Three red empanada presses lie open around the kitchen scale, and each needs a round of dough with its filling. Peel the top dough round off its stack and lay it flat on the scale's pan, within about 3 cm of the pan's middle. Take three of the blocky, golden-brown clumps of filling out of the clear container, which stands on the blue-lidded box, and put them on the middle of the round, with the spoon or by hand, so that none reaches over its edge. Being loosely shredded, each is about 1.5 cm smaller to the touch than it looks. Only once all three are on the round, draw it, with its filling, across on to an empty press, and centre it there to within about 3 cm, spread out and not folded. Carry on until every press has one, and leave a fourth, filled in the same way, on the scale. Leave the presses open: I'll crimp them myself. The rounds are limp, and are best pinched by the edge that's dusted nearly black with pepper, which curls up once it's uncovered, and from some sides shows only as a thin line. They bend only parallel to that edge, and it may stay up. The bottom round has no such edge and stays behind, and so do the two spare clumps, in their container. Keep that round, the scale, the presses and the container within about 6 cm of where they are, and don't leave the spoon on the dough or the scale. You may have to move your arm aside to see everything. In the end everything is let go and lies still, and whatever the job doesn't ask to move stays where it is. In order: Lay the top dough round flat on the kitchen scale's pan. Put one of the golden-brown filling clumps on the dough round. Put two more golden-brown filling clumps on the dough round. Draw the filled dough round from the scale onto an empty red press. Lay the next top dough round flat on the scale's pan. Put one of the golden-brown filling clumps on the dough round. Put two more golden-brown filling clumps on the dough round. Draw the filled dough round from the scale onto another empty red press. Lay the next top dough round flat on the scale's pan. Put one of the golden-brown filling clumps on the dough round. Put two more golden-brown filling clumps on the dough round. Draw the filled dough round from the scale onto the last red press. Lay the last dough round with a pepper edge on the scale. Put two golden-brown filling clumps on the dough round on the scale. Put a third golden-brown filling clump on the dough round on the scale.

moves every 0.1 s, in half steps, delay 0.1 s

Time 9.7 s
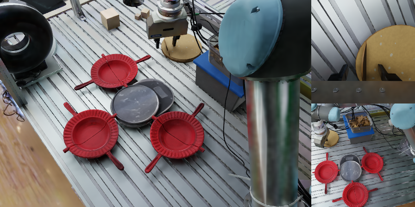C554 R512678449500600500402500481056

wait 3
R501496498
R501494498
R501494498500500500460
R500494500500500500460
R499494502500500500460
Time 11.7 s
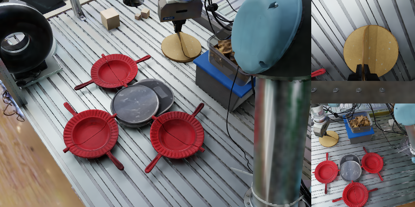C554 R523658451500600499402500481002

R545394509
R529388506
R519388505
R508426502
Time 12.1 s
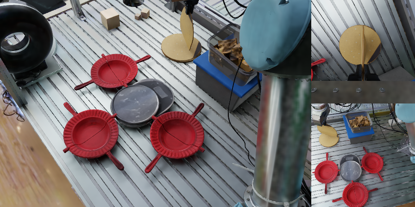C554 R530639452500600499402500481002

R504470501
hold
hold
hold
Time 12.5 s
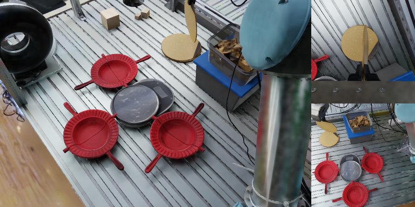C554 R531632452500600499402500481002

hold
hold
hold
hold
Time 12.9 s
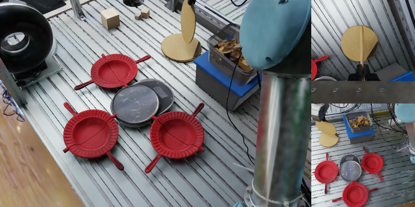C554 R531632452500600499402500481002

hold
hold
hold
hold
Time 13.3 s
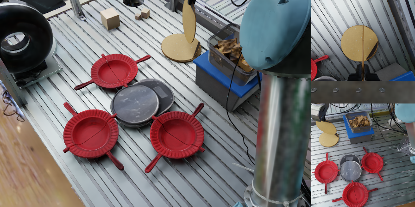C554 R531632452500600499402500481002

hold
hold
hold
hold
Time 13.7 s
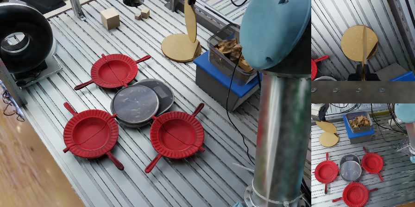C554 R531632452500600499402500481002

hold
hold
hold
hold
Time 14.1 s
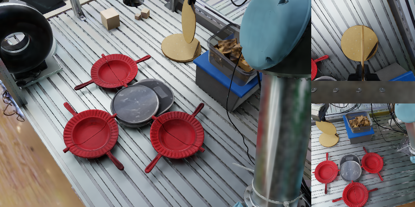C554 R531632452500600499402500481002

hold
hold
hold
hold
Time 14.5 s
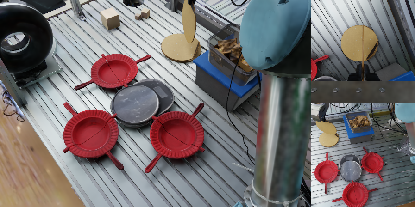C554 R531632452500600499402500481002

hold
hold
hold
hold
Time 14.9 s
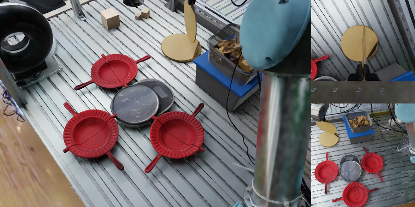C554 R531632452500600499402500481002

hold
hold
hold
hold
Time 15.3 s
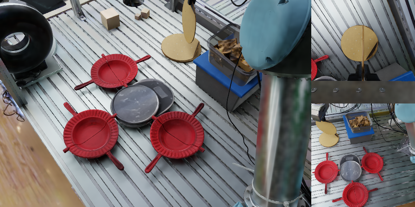C554 R531632452500600499402500481002

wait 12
R499500498
R490498491500504500498
R479496478500510500498
R467496464502516501498
R458494451502520501498
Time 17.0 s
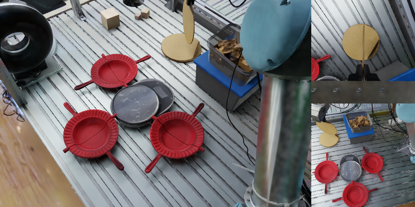C554 R529632450500600500401500485002

R450492440500524500498
R445490430500528500498
R442492419500530500498
R440492410500534500498
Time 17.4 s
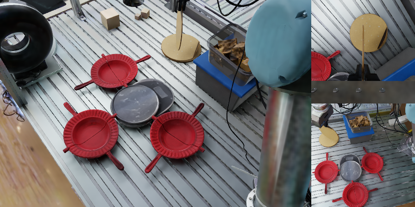C554 R520630439500600500400500501002

R440494404500536500498
R442494396500538500498
R444496390500540500498
R449498386500542500498
